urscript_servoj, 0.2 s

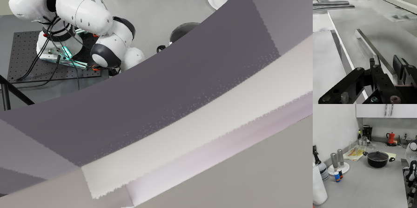R joints -32 95 -6 -84 -70 118 92, 149 -387 -265, -71 -58 -39, 35 19 -92, 27. Camera 366 -777 1100, 4 38 -92, 100 -9 0
servoj([-0.5657, 1.6569, -0.1127, -1.4597, -1.2166, 2.0654, 1.5999])
rq_move(176)

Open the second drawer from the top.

servoj([-0.5856, 1.6444, -0.1053, -1.4815, -1.1929, 2.0670, 1.6235])
rq_move(174)
